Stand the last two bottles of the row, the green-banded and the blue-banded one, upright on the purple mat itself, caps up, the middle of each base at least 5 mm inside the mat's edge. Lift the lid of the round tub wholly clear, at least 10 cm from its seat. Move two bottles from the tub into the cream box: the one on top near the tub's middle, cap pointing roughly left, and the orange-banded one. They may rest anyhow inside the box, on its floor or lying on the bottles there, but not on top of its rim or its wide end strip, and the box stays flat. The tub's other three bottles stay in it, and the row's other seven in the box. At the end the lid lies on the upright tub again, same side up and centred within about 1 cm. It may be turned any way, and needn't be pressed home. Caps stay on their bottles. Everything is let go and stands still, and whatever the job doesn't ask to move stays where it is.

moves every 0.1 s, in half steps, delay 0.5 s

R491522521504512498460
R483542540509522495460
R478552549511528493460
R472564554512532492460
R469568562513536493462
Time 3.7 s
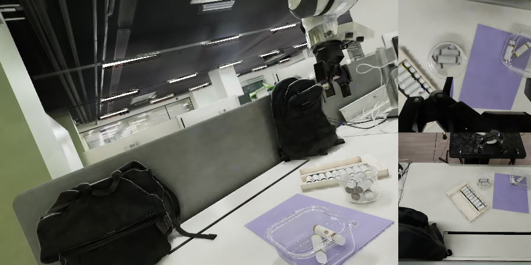C503 R604526408482596480419474447084e641420312

R469564557512534494471
R469564557512536494480
R469566562514538496490
R469560557514536496500
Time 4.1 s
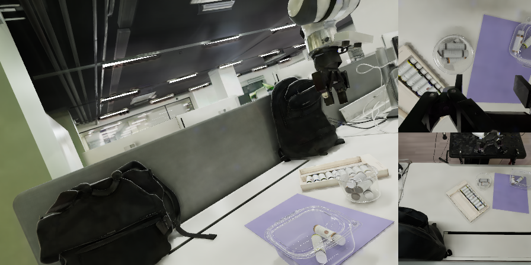C503 R603531413483598486414478453058e639420315

R469562557514536496500
R470566560512538494500
R472560557512536494500
R473562563513536493500
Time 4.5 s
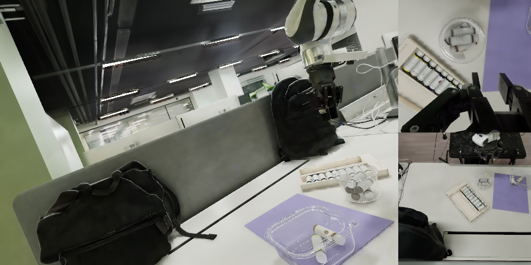C503 R600540422486599495407485467025e635420322

R472564570515536491500
R475558570513532490500
R474562571513534490500
R474566577515536491500
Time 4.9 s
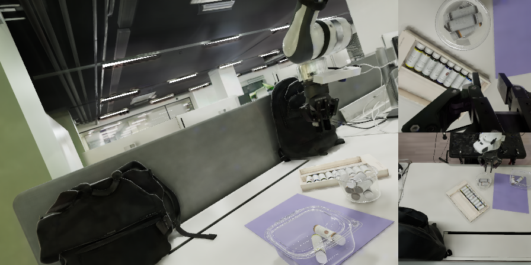C503 R596550430489599504402489483024e629422330

R478560572515534491500
R479564575516534490500
R479566578516536490500
R480560573514532488500
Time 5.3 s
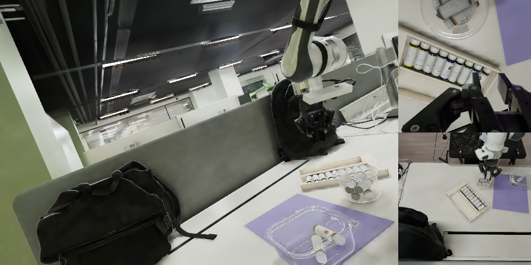C503 R592558438493599512400493499024e623426339

R477564577514532488500
R479566578516534490500
R480562576516532490500
R484562564513524490500
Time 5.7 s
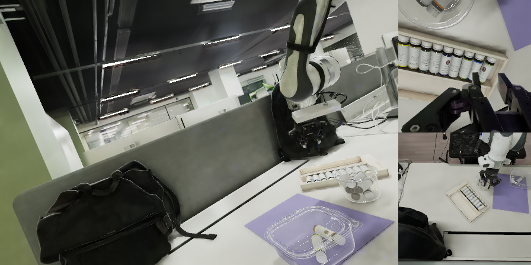C503 R588567446499598520401496516024e615432347

R492558552512516492500
R495550542509512495500
R499540533507510495500
R500532528505508497500
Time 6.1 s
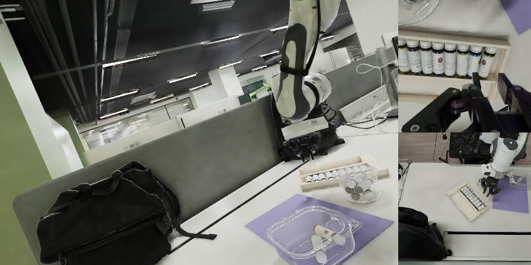C503 R585576454507597525406499533024e605440354

R498524524505506497500
R498520522507506498500
R498518519505506497500
R496520517504506498500
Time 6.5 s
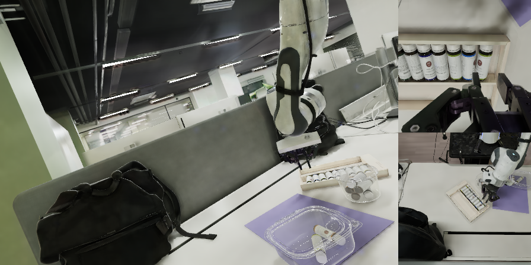C503 R583585460512595527409500541024e597448358

R496520517504504498500
R498514516
R499508514
R498504512
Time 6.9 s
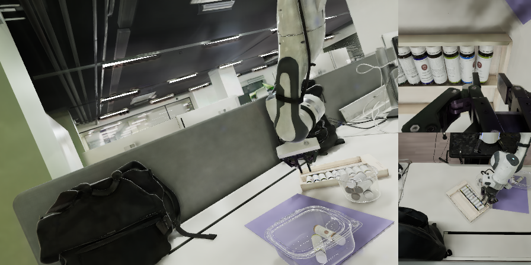C503 R583589462514595528410501543024e594452360

R500502510
R499502507
R499502504
hold
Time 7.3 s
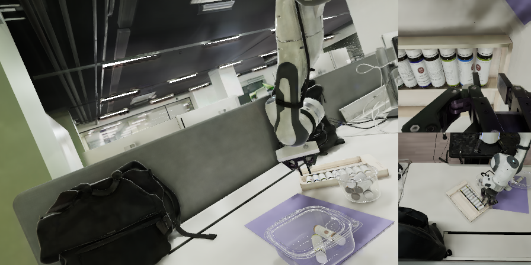C503 R583591463515595529410501544024e593454361

hold
hold
hold
hold
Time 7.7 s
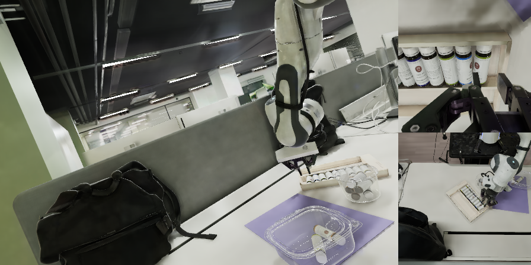C503 R583591464516594530410501545024e592455361

R504516501500504500500
R506532502500506500500
R506538502
R503536502
R500532503
R498526503
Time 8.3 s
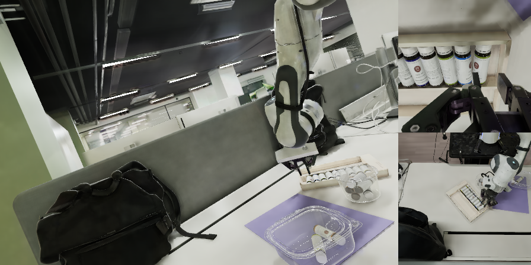C503 R583592464516594530411501545024e592455362

R496522502
R496522502
R494516501
R496514499
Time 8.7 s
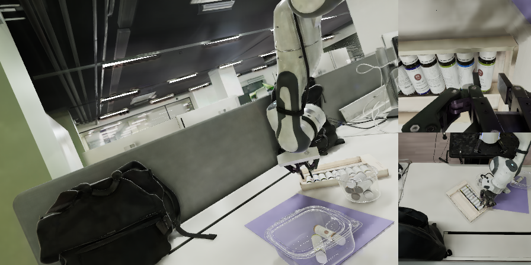C503 R584596464517594530412501547024e590458363

R497510498498500503506
R498510496498500503506
R501508496498500503509
R503506493498500503506
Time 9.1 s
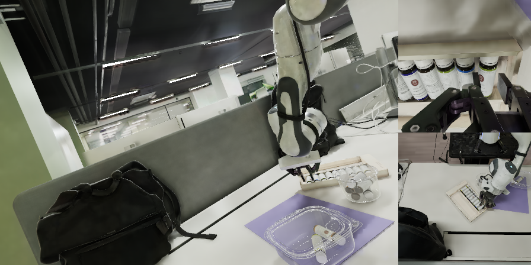C503 R584599465517594530412501547024e589461364

R502506494
R499506492
R500486490
R502464491
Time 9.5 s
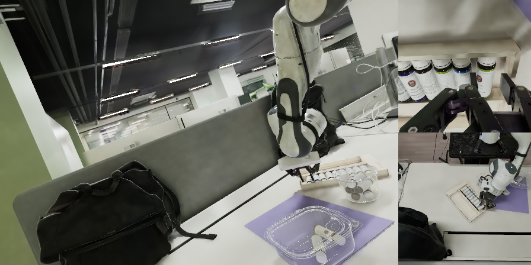C503 R583599465517594531412501547031e589461364

R498470493498500503492
R492476494496500502491
R495496491496500502493
R499512489
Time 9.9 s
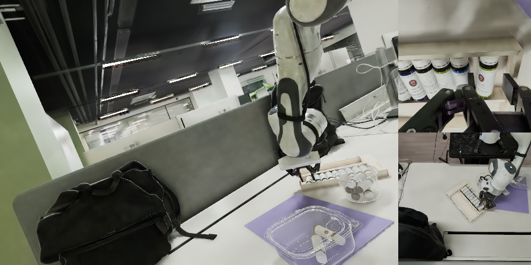C503 R584599465517594531412500547036e589461364

R500522487
R500520490
R501522493
R497520498
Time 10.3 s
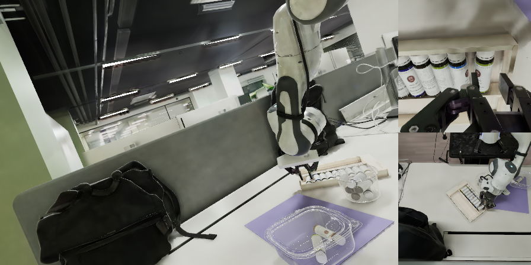C503 R583598466516593532412499547027e590460364

R497518500
R497522500
R500524500
R500524500
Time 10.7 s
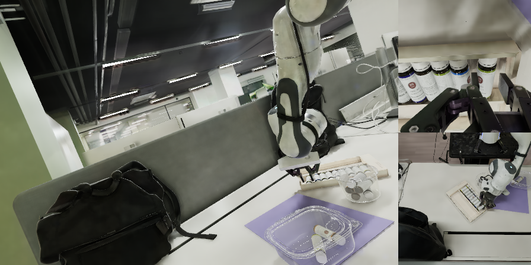C503 R583600465517594530412500548027e589461364

R500522500
R500522500
R500522500
R498520499
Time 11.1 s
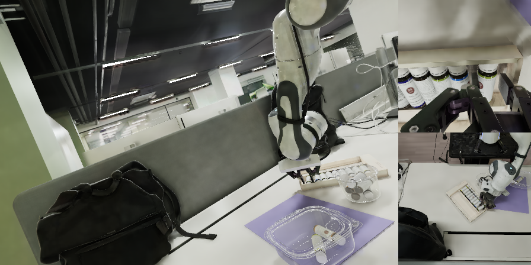C503 R583602465517594530412500548027e589463365

R498520499497498500473
R500516497498498499473
R500512497498498499476
R498504496498498499477
R498504496500498500477
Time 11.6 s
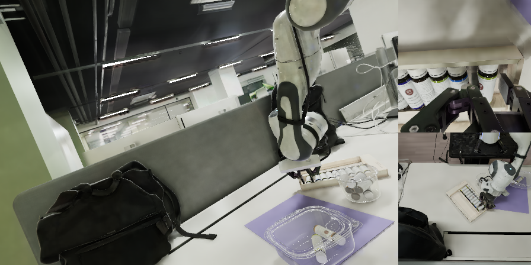C503 R583602465516594530412500548027e589463365

R498504496498498499477
R498504496
R498504496
R498504496
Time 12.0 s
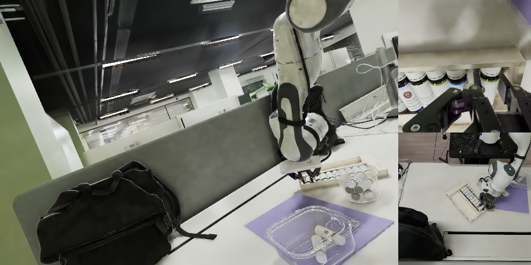C503 R583603465516594530412500548023e589463365

R498504496
R498504496
R498504496
R498504496
R498504496
R498504496
R498504496
R498504496
R498504496
R498504496
R498504496
R498504496
R498504496
R500504497
R498456496
R498410496
R489376488492502507490
R481348479483506515490
R465370464474510526490
R456404452467512535490
R453438447463514540490
R453462450460514540490
R451470456460514540490
R447472458462514541490
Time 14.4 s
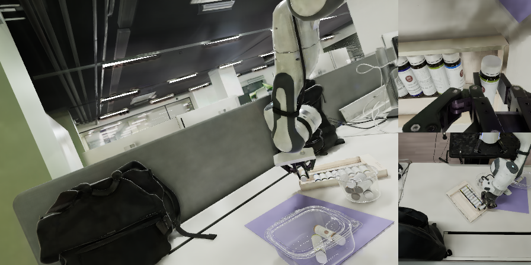C503 R580594465514595527413499549023e592458363

R444470461463514540490
R443470462463516540490
R443472465463516540490
R441476468463514540490
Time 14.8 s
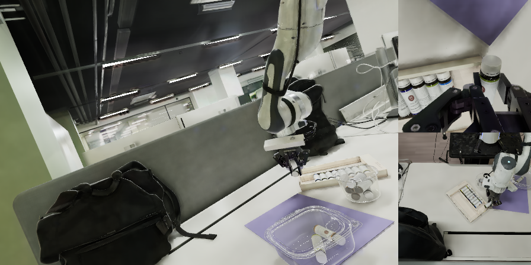C503 R572588458497600509418492557023e601451364

R443480469463514540490
R444482471463514540490
R443482472463516540490
R443482472463516540490
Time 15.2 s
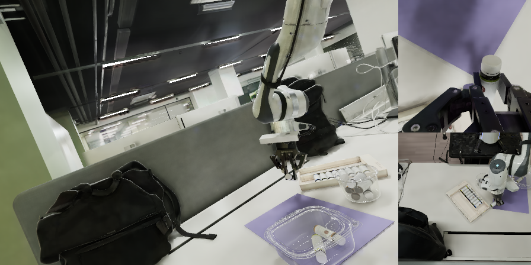C503 R563587452476597491426488566023e608451369

R443480472463516540490
R443480472463514540490
R444480471465514541490
R444480473465516541490
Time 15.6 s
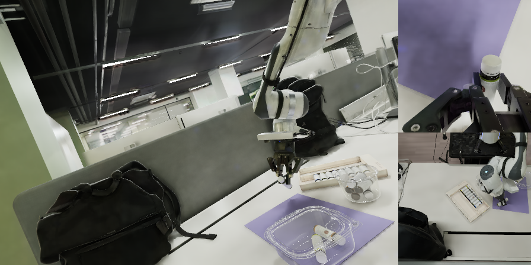C503 R553586446456587476434487574023e612455373

R446480472463516540490
R446480472463516540490
R453494475467512535490
R461504482473510530490
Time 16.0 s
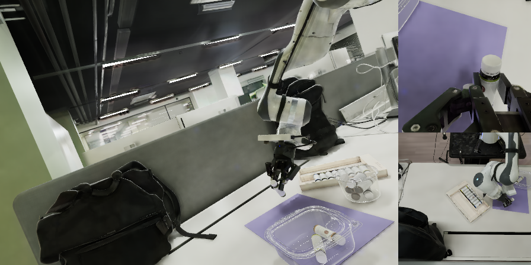C503 R544586440438570466444490582023e617461379

R470512486478508524490
R482514493486504517490
R493510499493502509490
R500504503495500506490
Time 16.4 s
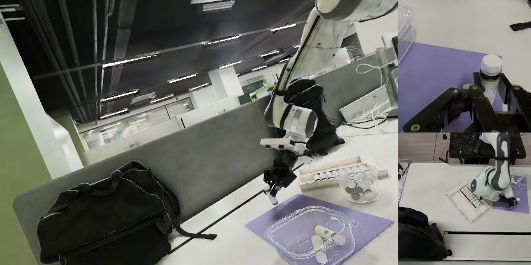C503 R535586435422549461453496588023e620468383

R502498504
R503496502
R504498501
R506500499
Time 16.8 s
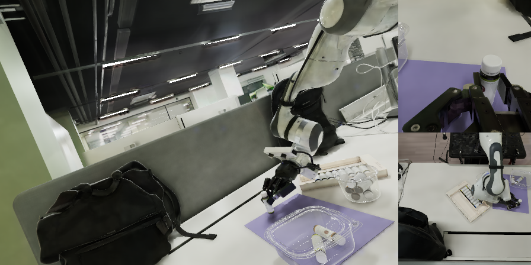C503 R530591432415536461458500591023e622476387

R506500499
R506500499
R506500499
R507500498501498498523
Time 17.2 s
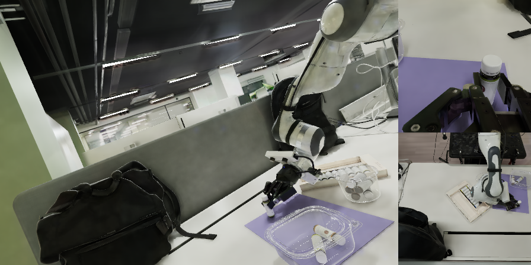C503 R529594433415535461458500591023e622480388

R507500498500498497523
R507500498500498497523
R506498499500498497516
R504496498501498498507
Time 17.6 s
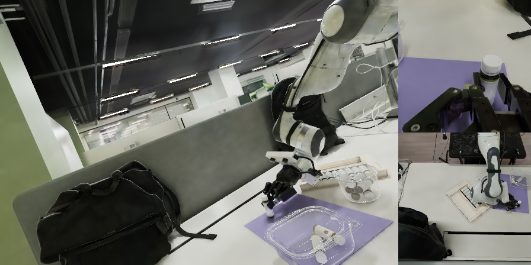C503 R529594433414533461458500591023e622481388

R502496497
R501494496
R501494496
R501494496
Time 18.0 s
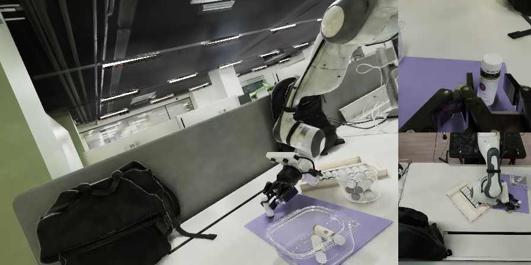C503 R529594433414533461458500591042e622481389

R501494498
R503494500
R503496500
R504496498
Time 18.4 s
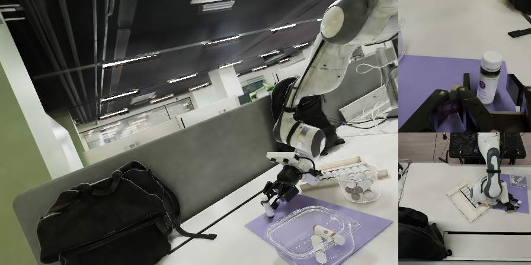C503 R530594433415534460458500591046e622481389

R502498497
R501500496
R501500496
R501500496
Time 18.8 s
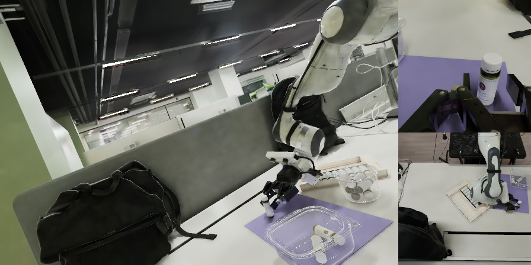C503 R530594433415534460457500590046e621481388

R501500496
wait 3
R526490513
R551480526
R575470534501500498500
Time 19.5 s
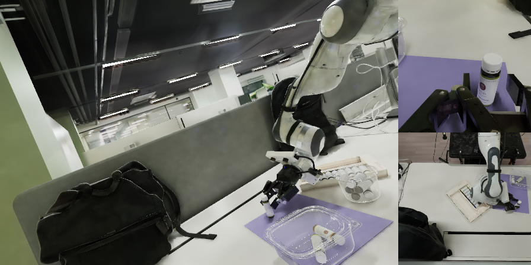C503 R530594433415534460457500590046e622481388

R563474527
R565478521510492487492
R564486516517484475492
R562488512523478467494
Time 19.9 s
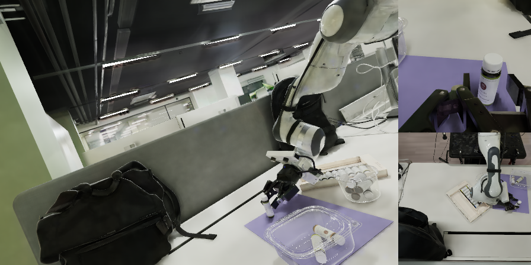C503 R531593433415534460457500590046e622480388

R560488515528476461500
R557492515531478458500
R556498517533478455500
R557500515533480455500
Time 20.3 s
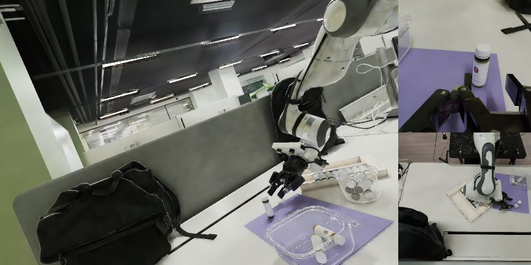C503 R541590439416537461458498590041e625476387

R562502516533480455500
R563502517533480455500
R565502518532480457500
R563500520534480458500
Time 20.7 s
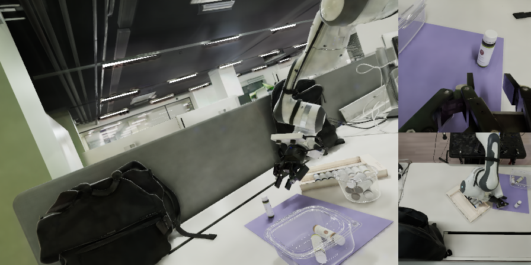C503 R550587442427555459446493584038e623468384

R561500520534480458500
R561500520534480458500
R559498519534480458500
R558496521535480459500
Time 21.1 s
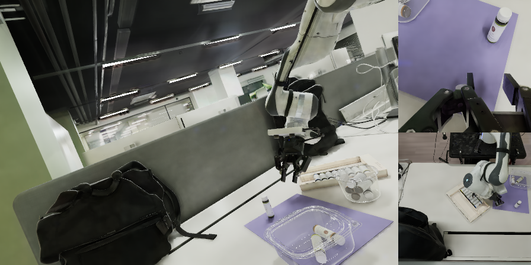C503 R559585445445575463436491576038e618460379

R559496522535480459500
R558494521535480459500
R557494522535478459500
R554494522535478459500
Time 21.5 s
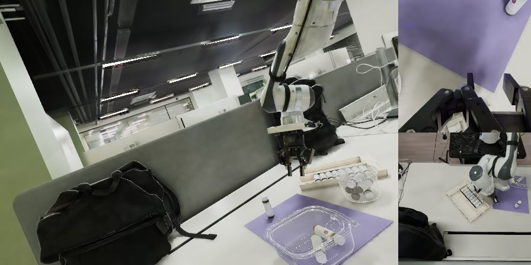C503 R569584448465589471426493567038e614454373

R552492524537478460500
R551492523536478462500
R550492524536476462500
R547492525536476462500
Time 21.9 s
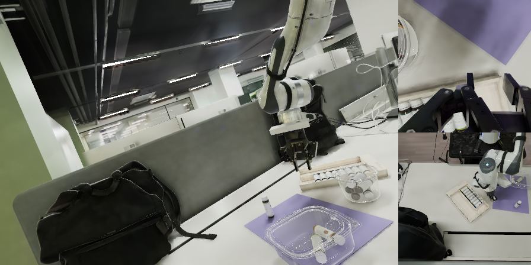C503 R578583451486598484419498558038e610449367

R544492525536476465500
R528512520527480473500
R512528514519484482500
R499538514514488488500
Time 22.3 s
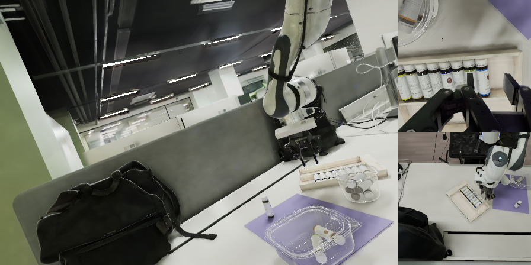C503 R589581455508600501413506549038e605445361

R495542519512490492500
R493540522511490493500
R490538522508490493500
R488534521508492493500
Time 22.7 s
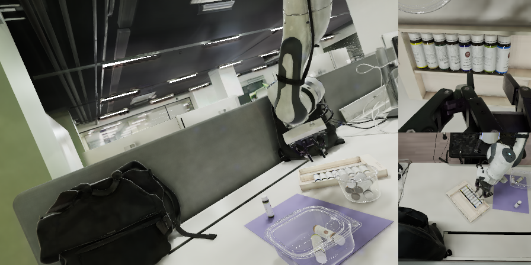C503 R597580457523596516411515543038e601444357

R487534520508492493500
R485534522509492495500
R483530522508492496500
R484524520507492495500
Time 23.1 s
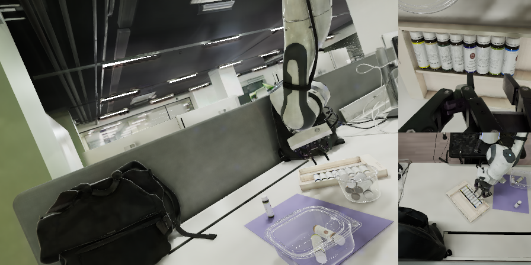C503 R599583456526594520411516542038e598446357

R482520519505492497500
R481516521505492497500
R481514521505492497500
R481514521505492497500
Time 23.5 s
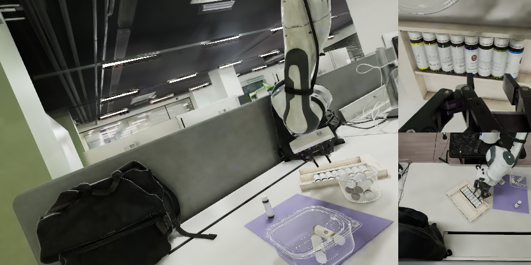C503 R600586457528594521411517541038e596448358

R482514519504494498500
R486512514
R491508511
R495504506
